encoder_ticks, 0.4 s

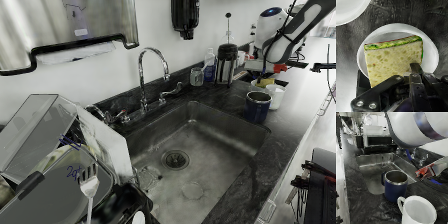R joints -25 22 -15 -120 -29 154 68, 477 -440 65, 2 -39 -92, 99 12 -2, 2. Camera 310 518 441, 53 -66 -53, -80 -60 -4
1760,2293,1876,686,1719,3803,2821,2

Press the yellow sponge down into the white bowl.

1766,2302,1862,675,1700,3835,2845,3
